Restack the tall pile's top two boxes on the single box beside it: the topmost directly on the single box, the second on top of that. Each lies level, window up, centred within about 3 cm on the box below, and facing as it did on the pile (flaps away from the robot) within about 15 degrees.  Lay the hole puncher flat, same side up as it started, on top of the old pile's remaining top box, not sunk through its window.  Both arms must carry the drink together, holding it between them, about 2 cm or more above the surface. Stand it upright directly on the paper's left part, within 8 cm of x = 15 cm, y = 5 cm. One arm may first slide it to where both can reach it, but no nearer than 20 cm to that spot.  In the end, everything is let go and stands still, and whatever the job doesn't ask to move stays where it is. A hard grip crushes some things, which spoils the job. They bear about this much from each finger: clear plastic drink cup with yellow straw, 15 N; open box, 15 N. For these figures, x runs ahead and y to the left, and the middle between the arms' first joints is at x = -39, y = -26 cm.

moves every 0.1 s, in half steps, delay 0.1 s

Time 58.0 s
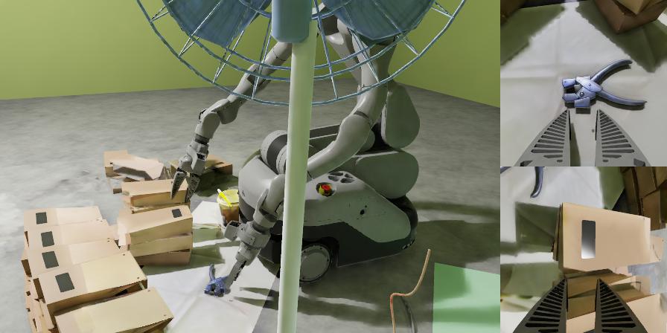C521 R430690658463592487412461473049e517588728 L483732577461591511538504593046e576593569

L484506503
L487504502
L487504502
L487504502
L487504502
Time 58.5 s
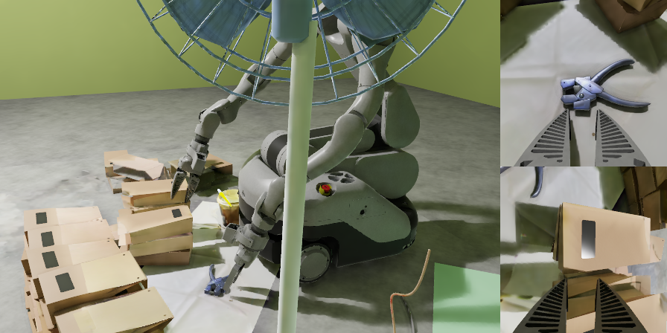C521 R430690658463592487412461473049e517588728 L482734577461591512537504593046e573592570

L487502502
L487502502
L485504501
L485504501
L485502501
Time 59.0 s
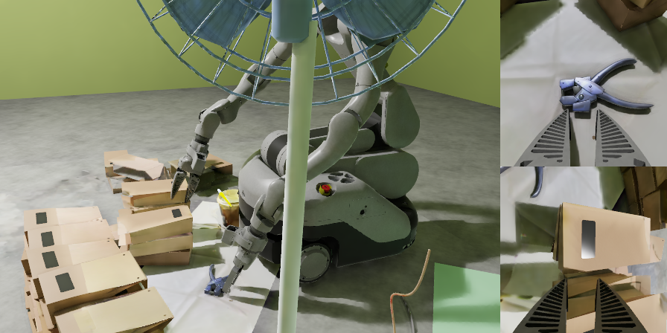C521 R430690658463592487412461473049e517588728 L481736577461591512537504593046e569591571

L487502502
L487502500
L489498500
L489496500
L492496499
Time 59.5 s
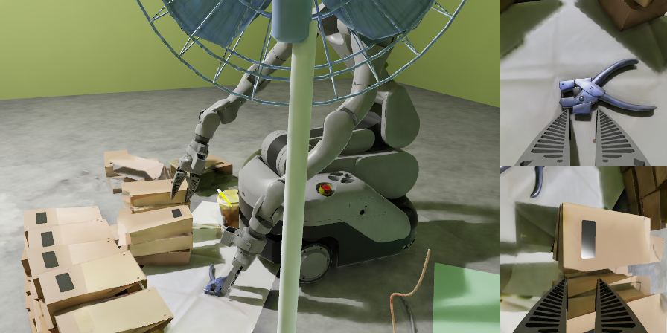C521 R430690658463592487412461473049e517588728 L480737577461591512538504593046e566590572

L494498500
L492496499
L494498500
L496498499
hold
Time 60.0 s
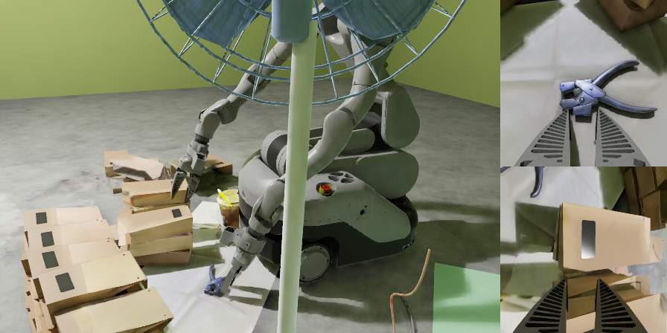C521 R430690658463592487412461473049e517588728 L479737577460591511538505592046e565590572

hold
L502502501500500500490
L502502501500500500490
L500500500500500500481
L500500500500500500481
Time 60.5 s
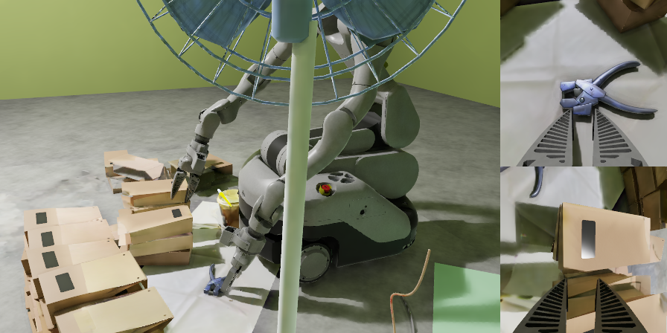C521 R430690658463592487412461473049e517588728 L479737577460591511538505592030e565590572

L500500500500500500481
L500500500500500500490
L500500500500500500490
L500500500500500500490
hold
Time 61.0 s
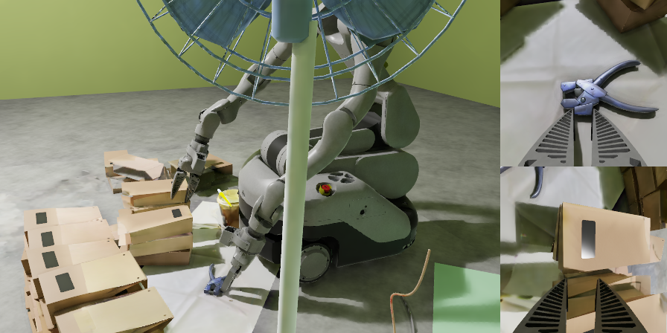C521 R430690658463592487412461473049e516588728 L479737577460591511538505592030e566591572

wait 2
R500488500500502500540 L500488500
R500476500500502500540 L500476500
R496470501500500500540 L506474500
R496468501500500500527 L511474498
R496468501499500502516 L510474497
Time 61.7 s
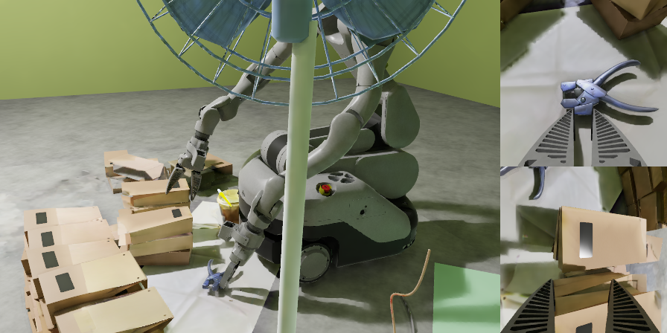C521 R430685658464592487412461473106e516587729 L478731578460591511538505592030e572592570

R497468501499500502505 L508474496
R499470502 L507474498
R497474501 L505478498
R496486501 L507490498
R497496501 L505500498
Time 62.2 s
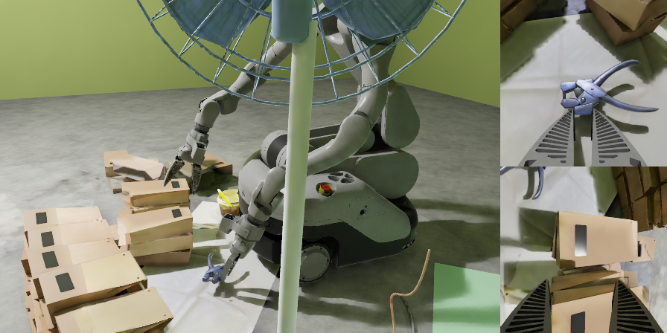C521 R430679658463592487412461473110e514585731 L479725578460591511538505592030e578593568

L505502498
L503502497
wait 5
R507504492498500495500e501500498
R529510472488502485500e500502494
R558514440477502470500e502506490
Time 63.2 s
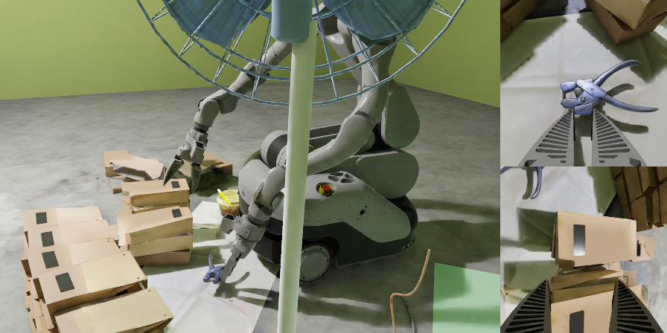C521 R432679656466593484410463476110e514585731 L479725577460591511538505592030e578593568

R579508411466500460500e505510485
R589490388456500457500e507512481
R588464374450502456500e509512482
R575436376447502459500e509512482
R553420389448502466500e508510484
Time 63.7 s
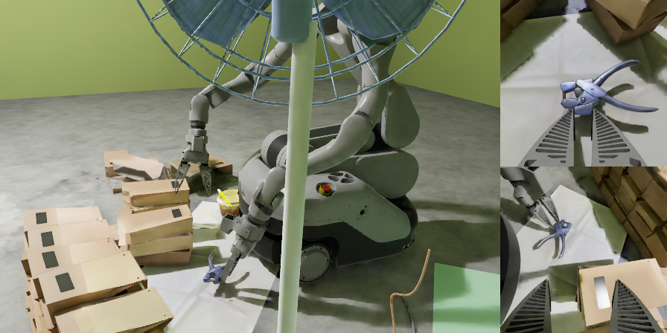C521 R449671629498586448401490487110e515587727 L479725577460591511538505592030e578593568

R535426415458502476500e507508488
R521450448473502486500e505506493
R514480478489500494500e503504497
R509498493
R506500496
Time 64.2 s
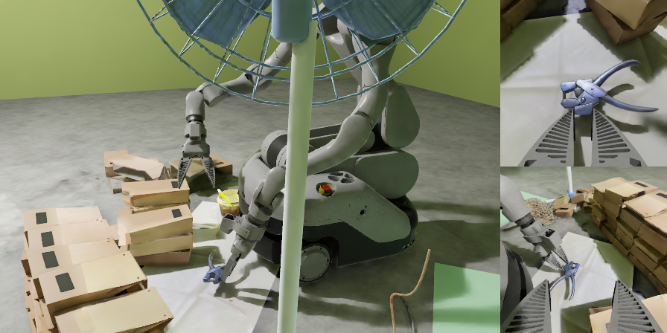C521 R453660618506573432401499490110e516588726 L479725577460591511538505592030e578592568

R505500498
R505500498
R503500497
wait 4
L478480509501508504490e491494490
L426432533504528512490e467474467
L386382557508548518490e441450445
L391360554507556515490e431432431
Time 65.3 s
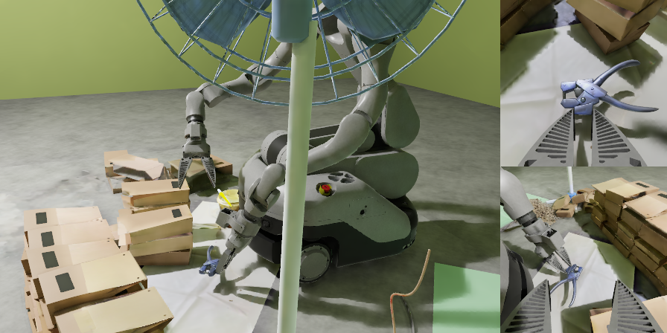C521 R454660617507573432401499490110e516588725 L470715586459588523554504584030e574588563

L433376539503552510490e440428436
L464416512500536506490e462446452
L481460495499514504490e483472477
L491486495
L496496501
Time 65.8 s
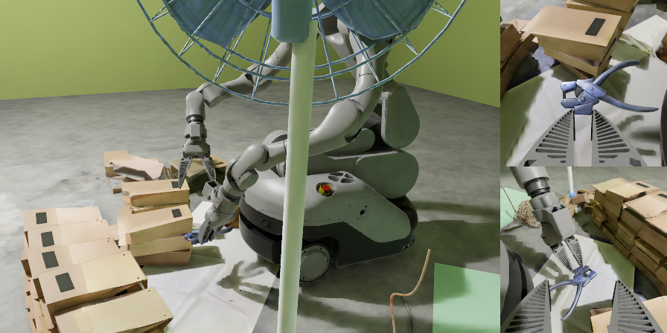C521 R454660617507573432401499490110e516588725 L462698592463586535574505567030e565578554

hold
hold
hold
L494492511502504501490e490494498
L481472536502516501490e468482499
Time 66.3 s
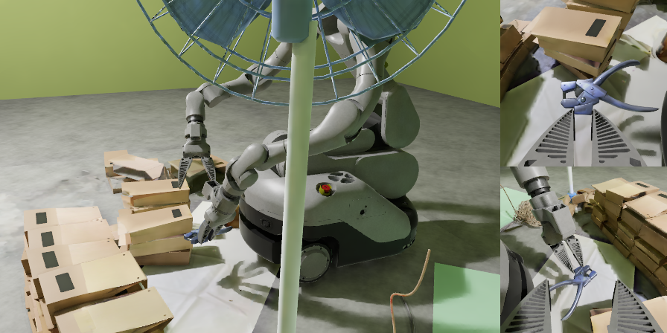C521 R454660617507573432401499490110e516588725 L461698593463586535574505567030e562576554

L464446559501532503490e441464498
L453422570501544504490e420444499
L455408560497550503490e411426500
L462404533493550502490e411414500
L470408506489546500490e420408503
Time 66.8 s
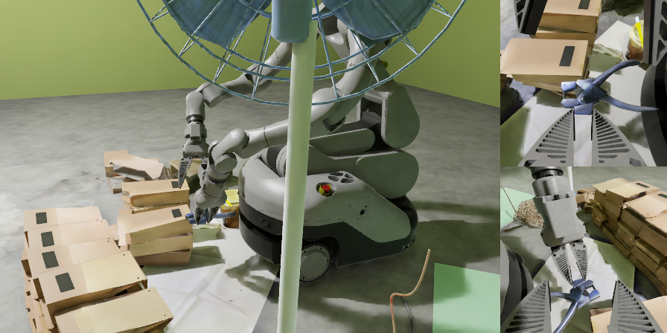C521 R454660617507573432401499490110e516588725 L458684608480587545594504534030e548565554

L476418479485540499490e433414503
L479432469485530499490e450426503
L485452476489518500490e472450501
L490474488496508501490e490478498
L496490499
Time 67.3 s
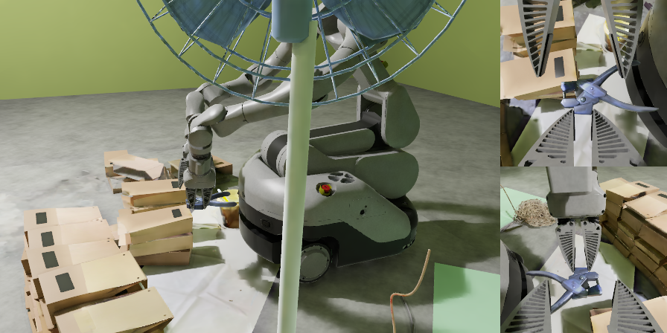C521 R454660617507573432401499490110e516588725 L456672604492591540599504512030e536550555

hold
hold
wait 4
R501510496
R503518492499498502500
R501520492499498504500
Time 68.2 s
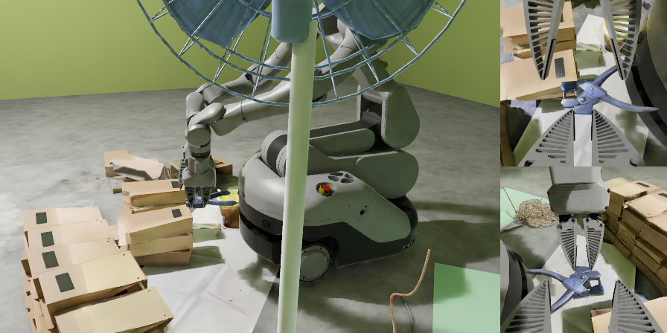C521 R455662616507573432401500489110e516588725 L456671604492591540599504512030e536550555

R498516493498498506500
R500518494
R501520496501498503500
R501516498
R496510499
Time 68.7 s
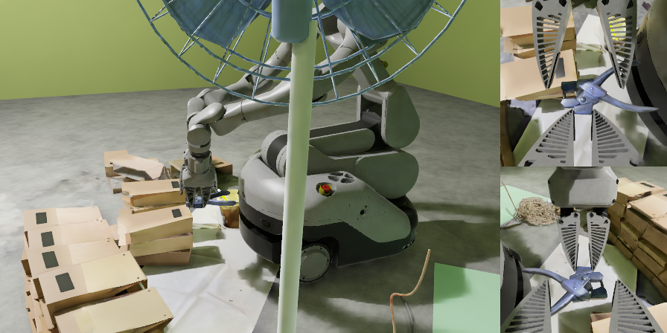C521 R455665615507572431401497487110e517589723 L456671604492591540599504512030e536550555

R496510501
R495512502
R495512502
R496512501
R496510501
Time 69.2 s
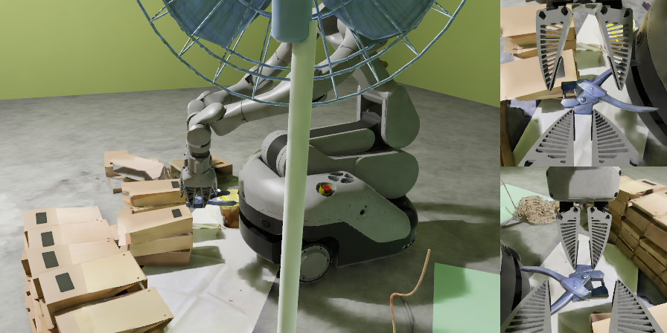C521 R455668615507572431401497487110e517590722 L456671604492591540599504512030e536550555

R496510501
R495510502
R497512503
R497512501
R497512501
